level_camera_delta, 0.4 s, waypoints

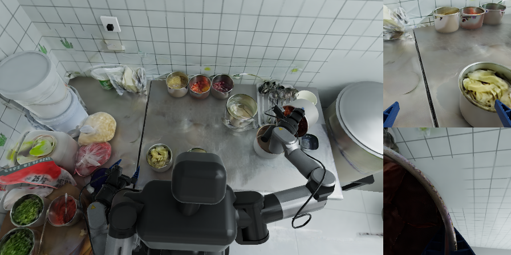R 572 981 614, 63 23 74, 19 -97 14, 5. L -320 1107 358, 31 30 90, 94 2 -33, 101. Camera 1311, 0 89 46, 100 0 0

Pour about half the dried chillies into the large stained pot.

R487504491505499492495
